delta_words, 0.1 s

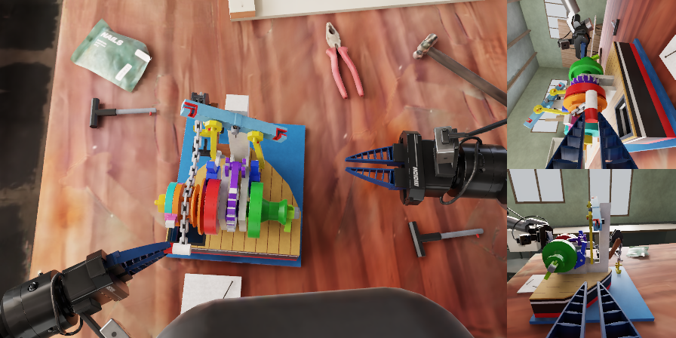R 164 624 253, -100 5 7, 7 1 100, 13. L -142 645 120, 90 6 43, 0 99 -12, 16. Camera 775, 0 93 37, 100 0 0

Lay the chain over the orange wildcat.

R right 0 close 1 L right 1 down 12 away 6 tipaway 1 close 16
